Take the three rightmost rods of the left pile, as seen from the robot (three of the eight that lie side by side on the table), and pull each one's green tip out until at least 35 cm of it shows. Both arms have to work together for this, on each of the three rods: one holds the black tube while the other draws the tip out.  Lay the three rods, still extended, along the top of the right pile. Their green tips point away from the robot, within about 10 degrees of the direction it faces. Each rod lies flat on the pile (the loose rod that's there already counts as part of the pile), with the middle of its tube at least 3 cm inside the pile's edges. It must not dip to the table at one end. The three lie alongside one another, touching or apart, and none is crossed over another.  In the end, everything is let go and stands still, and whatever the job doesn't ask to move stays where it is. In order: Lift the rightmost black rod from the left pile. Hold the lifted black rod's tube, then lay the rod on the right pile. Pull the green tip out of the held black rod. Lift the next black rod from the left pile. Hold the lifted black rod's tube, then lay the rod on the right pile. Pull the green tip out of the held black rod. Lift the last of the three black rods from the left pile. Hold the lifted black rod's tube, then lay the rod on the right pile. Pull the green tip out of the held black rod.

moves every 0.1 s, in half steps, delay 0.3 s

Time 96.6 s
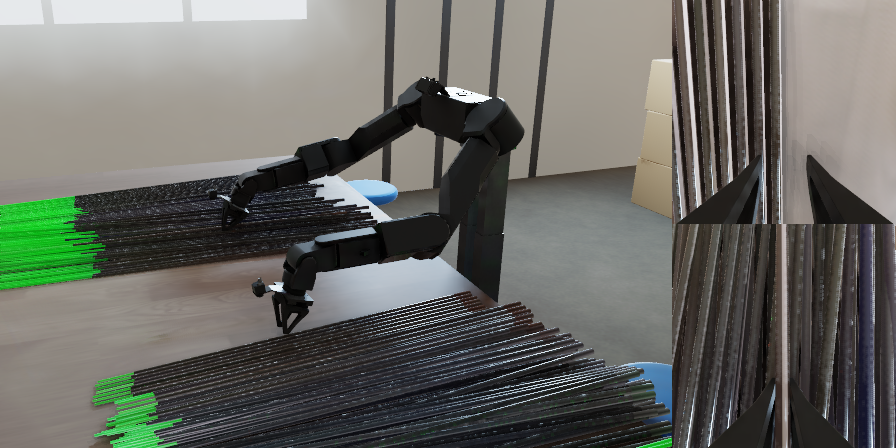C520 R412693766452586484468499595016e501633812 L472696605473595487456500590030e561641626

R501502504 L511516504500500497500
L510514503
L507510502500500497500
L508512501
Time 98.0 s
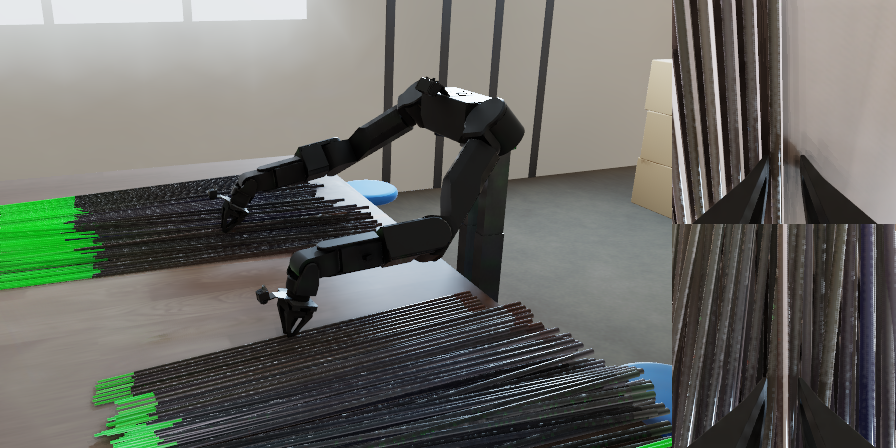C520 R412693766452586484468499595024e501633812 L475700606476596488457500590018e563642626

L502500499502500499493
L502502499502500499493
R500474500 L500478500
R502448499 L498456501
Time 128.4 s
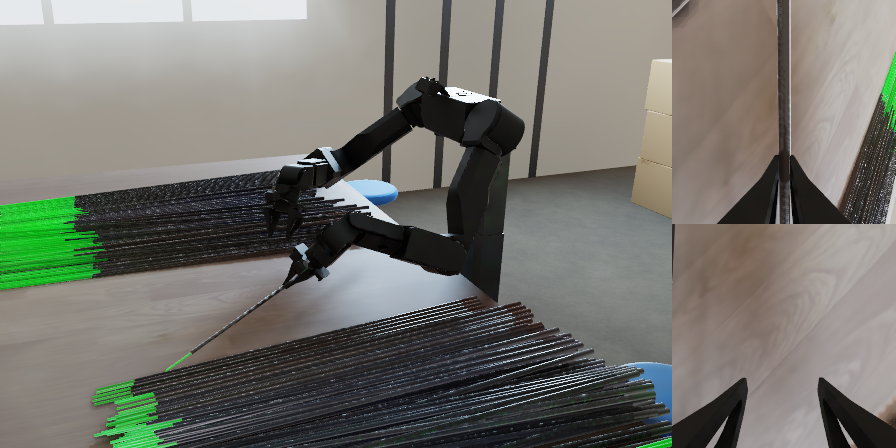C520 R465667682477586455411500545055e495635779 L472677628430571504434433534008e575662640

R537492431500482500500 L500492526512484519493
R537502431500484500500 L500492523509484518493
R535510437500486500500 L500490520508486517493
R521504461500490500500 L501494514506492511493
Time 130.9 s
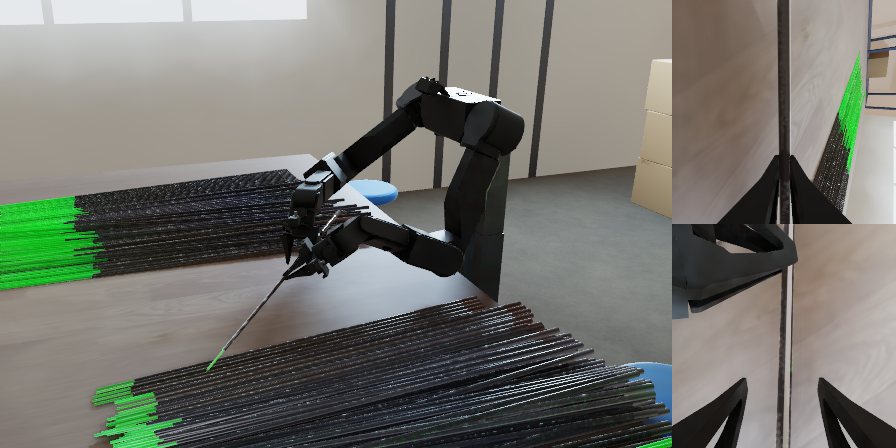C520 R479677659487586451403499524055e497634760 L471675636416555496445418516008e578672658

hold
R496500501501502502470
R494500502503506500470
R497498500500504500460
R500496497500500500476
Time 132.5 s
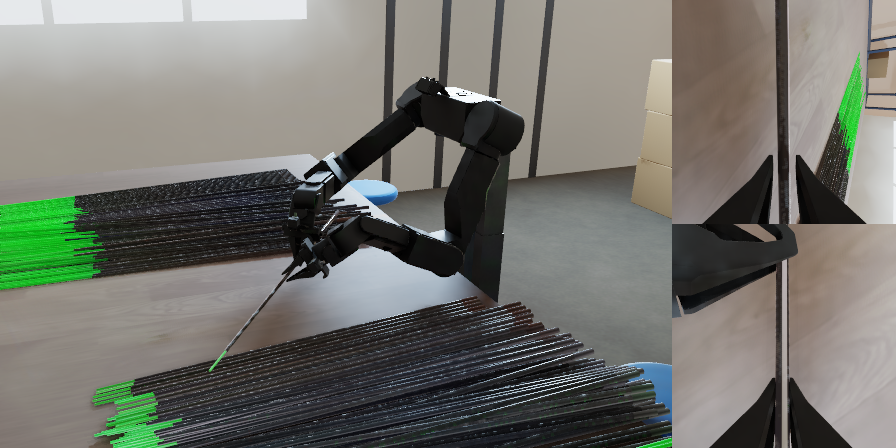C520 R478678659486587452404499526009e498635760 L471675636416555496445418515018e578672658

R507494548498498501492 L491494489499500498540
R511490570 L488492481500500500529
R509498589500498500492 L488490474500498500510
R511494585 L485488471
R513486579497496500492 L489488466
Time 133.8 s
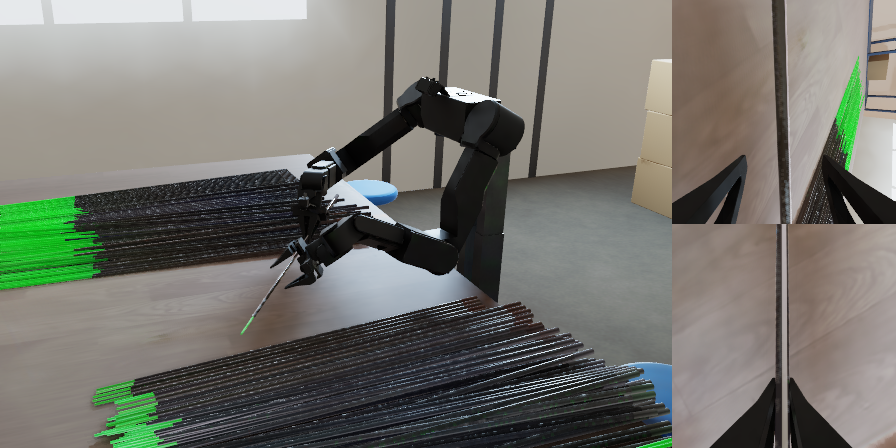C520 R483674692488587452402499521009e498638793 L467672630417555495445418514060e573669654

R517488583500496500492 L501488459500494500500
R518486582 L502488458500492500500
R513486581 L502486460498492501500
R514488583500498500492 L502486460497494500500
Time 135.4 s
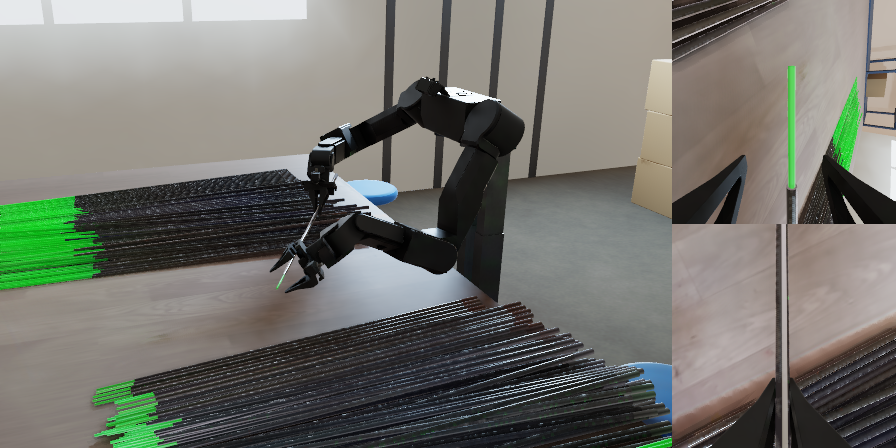C520 R490668735491587451401499515009e511625835 L469669618418556488443418509060e572666649

R507496525500498500492 L503492478
R508496519 L502492480
R505498514 L502492480
R506498511 L502492480
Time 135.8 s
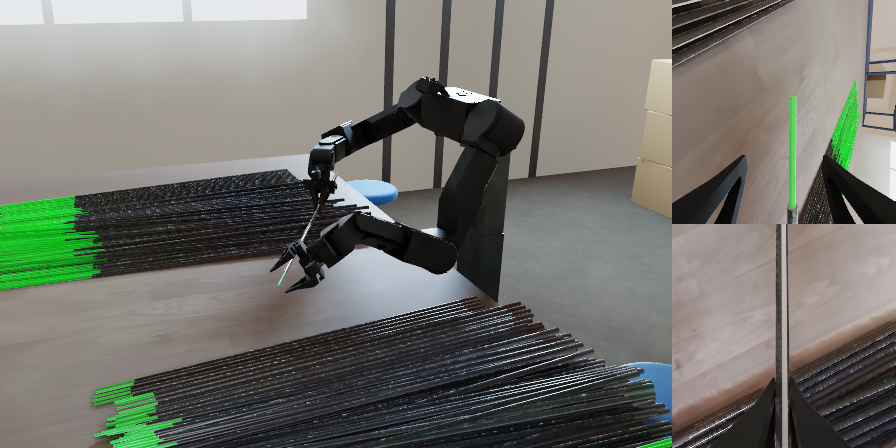C520 R490668738492587451401499515009e512623838 L469669617418556488443418509060e572666649

R506498511 L502492480
R506498511 L501494484
R506498511 L499496493
R503498508
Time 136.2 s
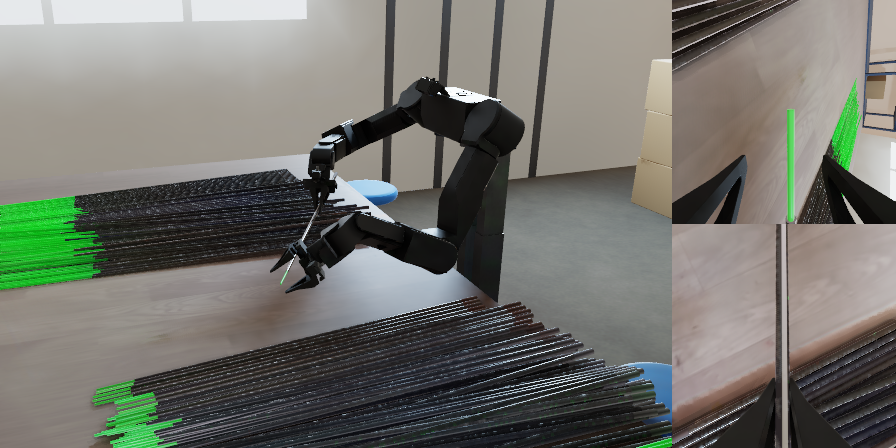C520 R490668738492587451401499514009e513623839 L469668615418556487443418509060e572666649

R501498504
hold
hold
hold
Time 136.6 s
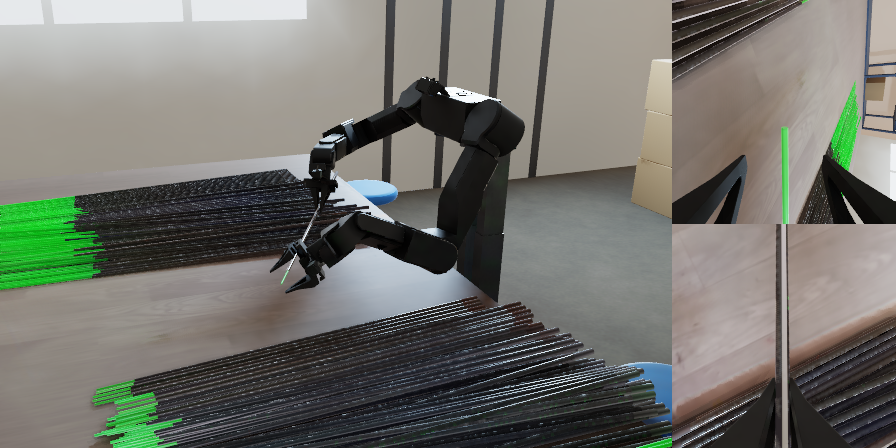C520 R491668740492587451401499515009e513622839 L469668614418556487443418509060e572665648

hold
hold
L498498494498498501465
L496498488498496501465
L498498491500498500460
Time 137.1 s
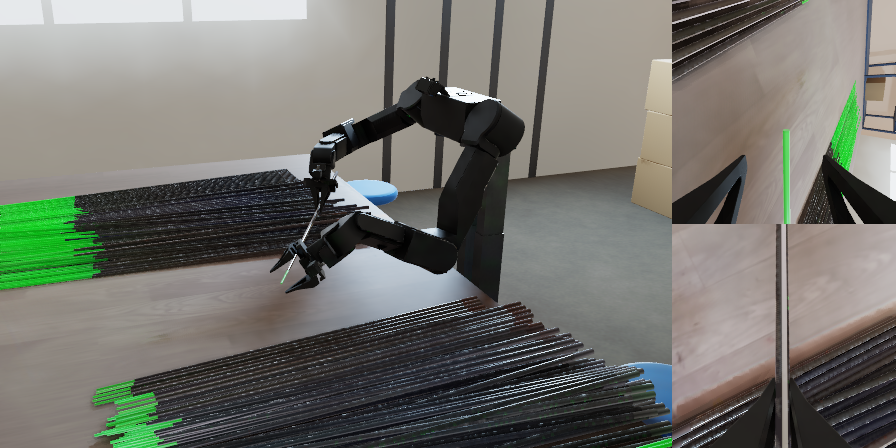C520 R491668740492587451401499515009e513622840 L469668614418556487443418509060e572665648

L499500498500500500474
L500500500499500498490
hold
hold
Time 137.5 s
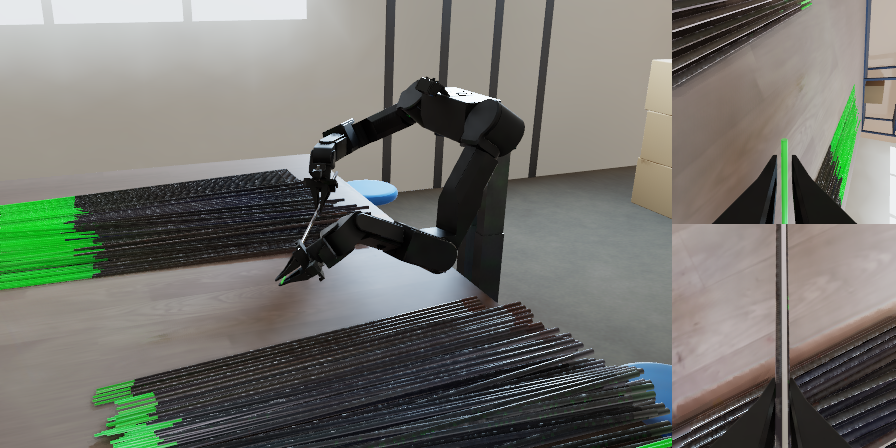C520 R491668740492587451401499515009e514622840 L469667612418555485443418508007e571665647

hold
R504500522 L496500485
R507500545 L495500468
R510498568 L494502449
R511498573 L494504444
R511500570 L495506445
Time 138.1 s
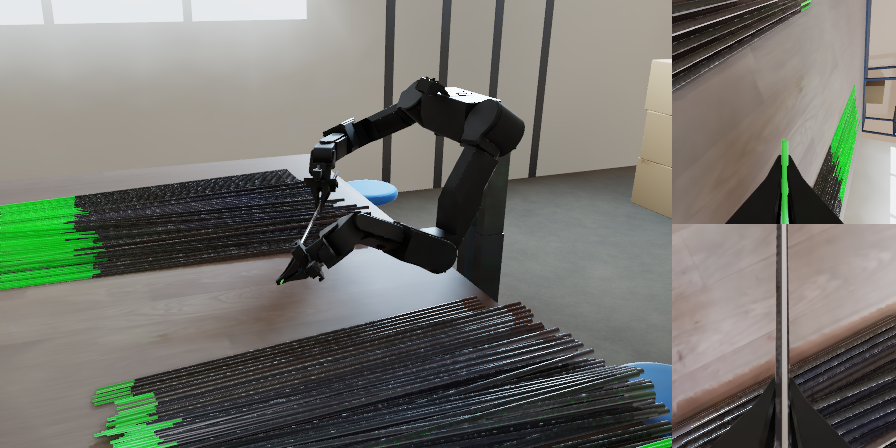C520 R491668742492587451401499515009e515620842 L468667611418555485443418508003e571664646

R511500570 L497506447
R511502570 L495506445
R510500568 L497506447
R510500568 L497506447
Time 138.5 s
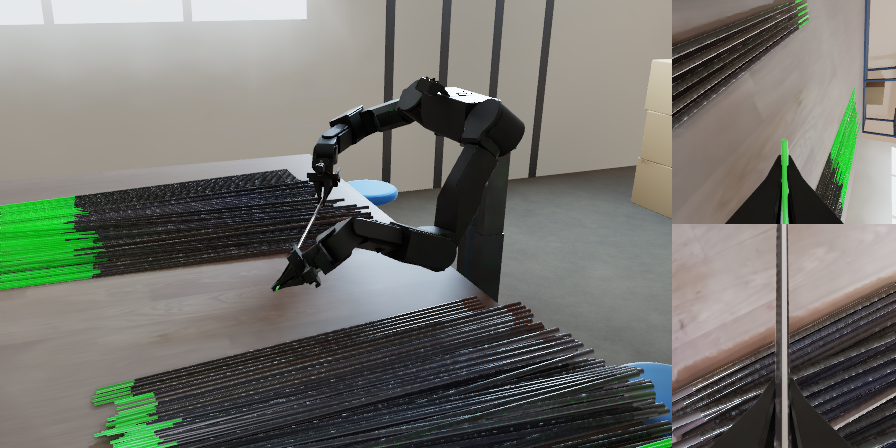C520 R493668756492587451401499515009e523611852 L467667601418555485443418509003e570660640

R510502568 L495508448
R506502566 L496508452
R500504543 L498508468
R498506537 L499510476
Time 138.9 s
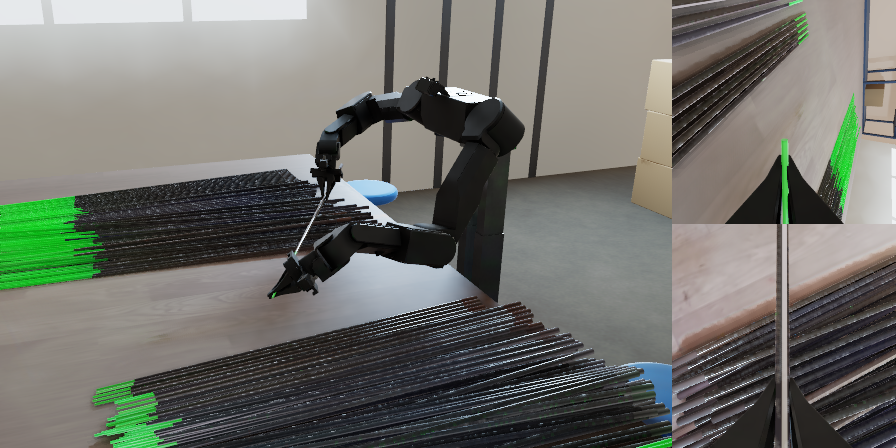C520 R496667769492586450401500514009e530600859 L465666591418555485443418510003e568655635

R500506536 L498508478
R500506543 L499506476
R499506534 L501506479
R496510528 L501506484
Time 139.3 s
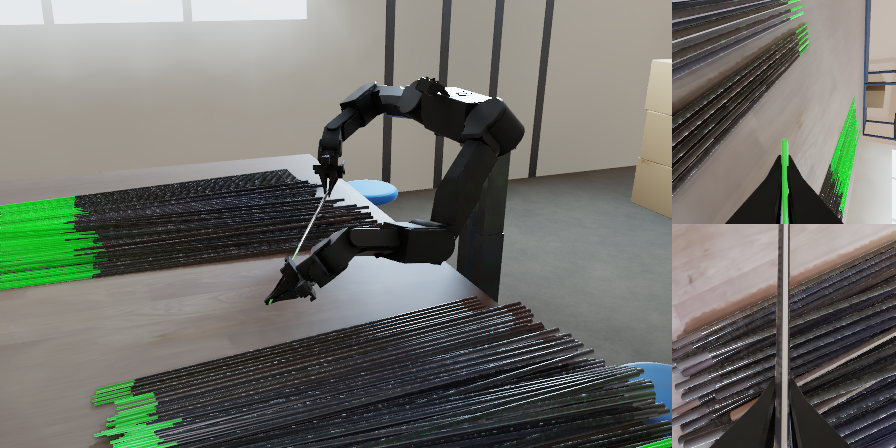C520 R497667777492586449401499514009e535592862 L464667584418556485443418509003e567650631

R497510525 L499506488
R497508525 L499504488
R497508525 L500504490
R497510525 L500506490
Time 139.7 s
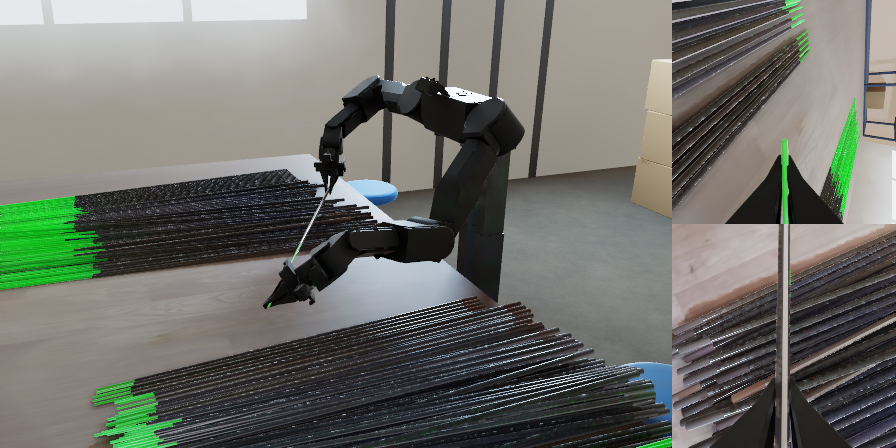C520 R498666782492586449401499514009e537587863 L464667580418556485443419509003e566648629

R497510522 L501506492
R495508516 L501504494
R494508512
R495508509
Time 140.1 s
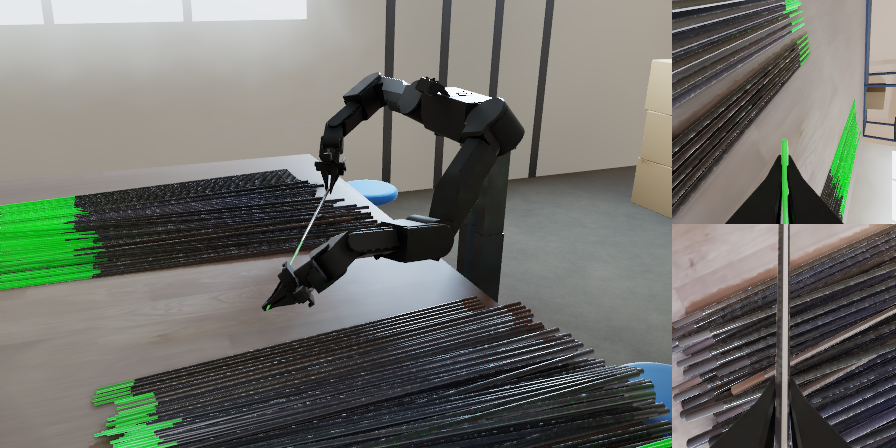C520 R498666785492586449401499514009e538585863 L464667578418556485443419509003e565646628

R495508509
R495508509
R495508509
R496506505
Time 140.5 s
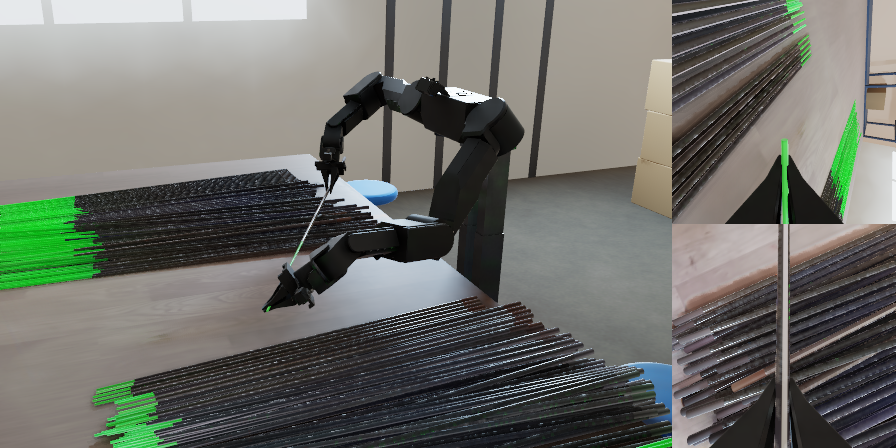C520 R498666785492586449401499514009e539584863 L464668578419556485442419509003e565646627

R497504502
hold
hold
hold
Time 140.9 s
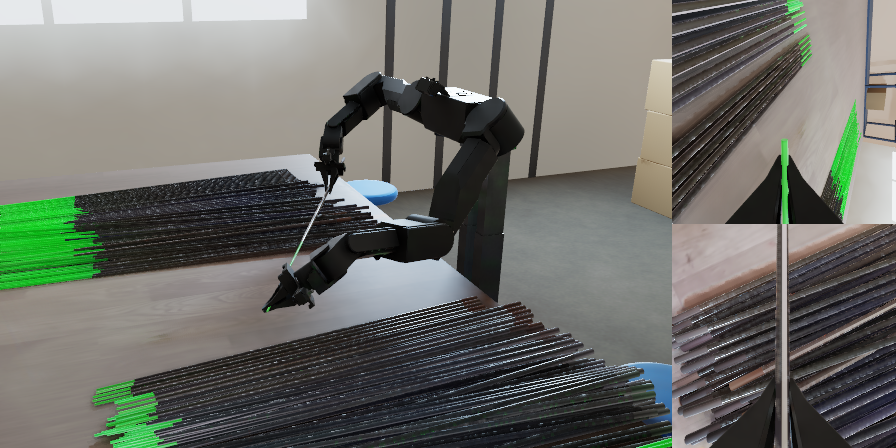C520 R498667786492586450401499514009e539584863 L464668578419556485442419509003e565646627

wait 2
L500498500501500502536
L500500500500500500536
L500500500500500500527
R500496497 L498500501500500500508
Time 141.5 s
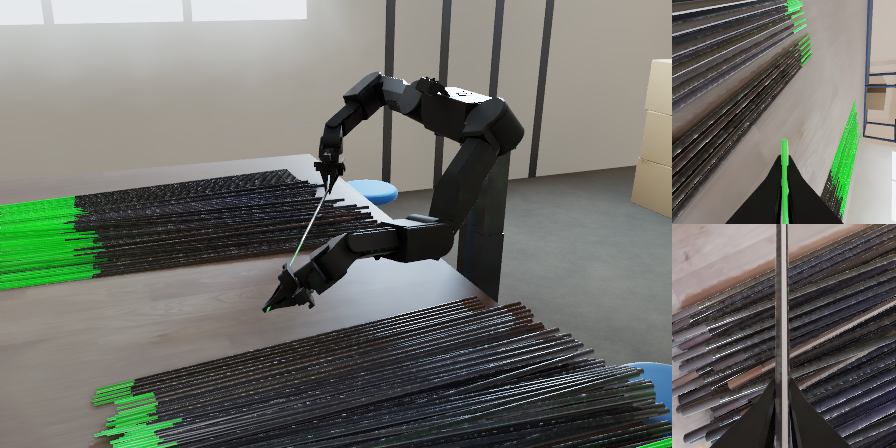C520 R498667787492587451401499515009e539584863 L464668578418556485443419508007e565646627

R500496497
R500498497
R502498496
R479500486500508500492 L508494504500500500523
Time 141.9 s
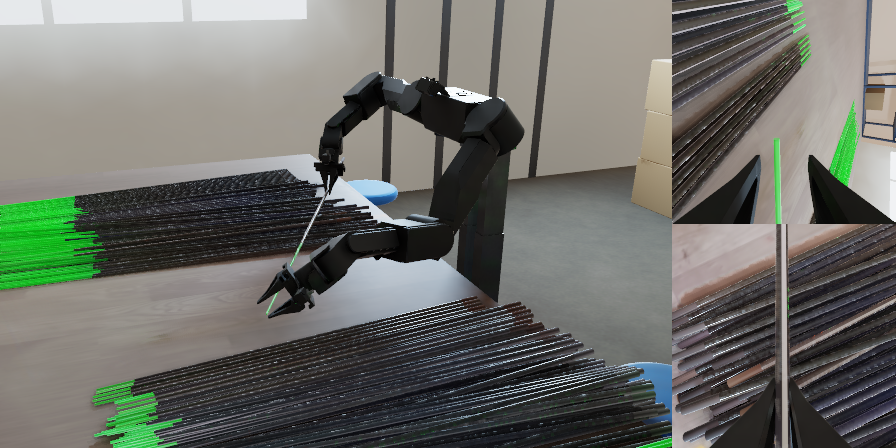C520 R498668787492587451401499515009e538585863 L464668578418556485443418508038e565646627

R458504475500518500492 L516488505500500500523
R438506457494522502492 L524482504498500501513
R428502452492524503492 L532486503
R423502456494526502492 L541496501
R450500471497514502492 L529498498
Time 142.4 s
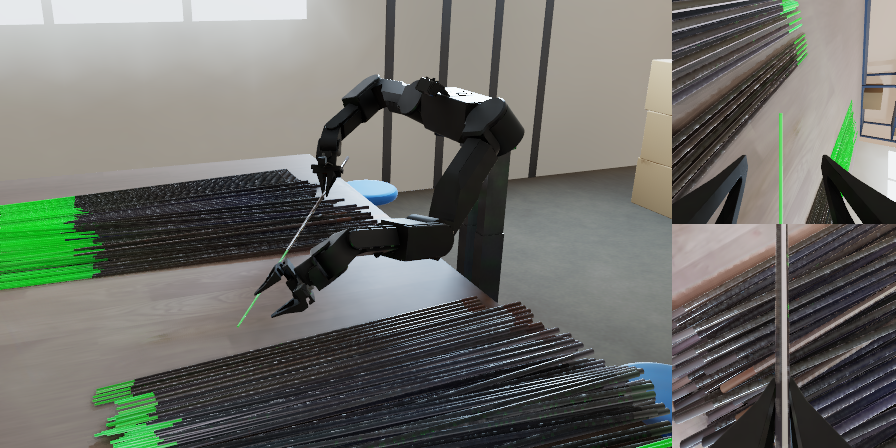C520 R494670786489588454403500523009e537588863 L464664578418555486444418508059e566646627

R450498468495514504492 L524492499
R437500468497522502492 L527490502
R423500453494526502492 L536490500
R451496462494514502492 L529498498
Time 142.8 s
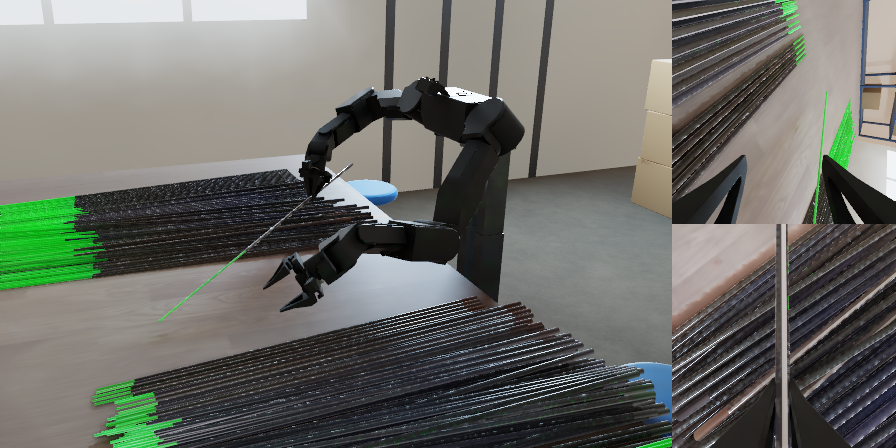C520 R483672780482588456407499537009e531599859 L469662579418555486444418507060e570649627

R451496470496516501492 L526494498
R438500469498524501492 L528492504
R424500450495526504492e464566457 L537490502
R454496460494512502492e478548472 L529496498
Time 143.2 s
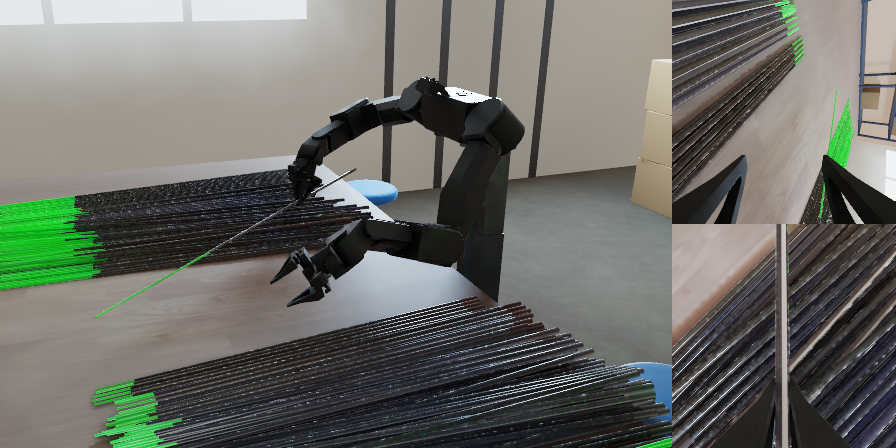C520 R473673775476588459413499549009e526607855 L473659580418555486444418507060e572651627

R453500468494516502492 L516502495
R440506478498524501492 L507508499
R425506459497526502492 L507510499
R451494460495514504492 L507510499
